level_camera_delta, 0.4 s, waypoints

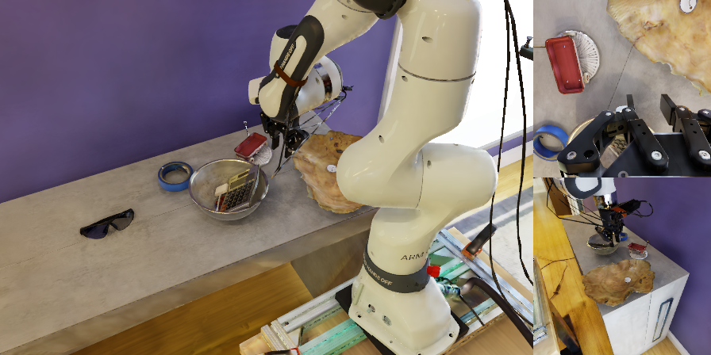R 41 902 1068, -4 100 8, 75 9 -66, 38. Camera 1032, 0 68 73, 100 0 0

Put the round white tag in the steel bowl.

R640515552488547502499
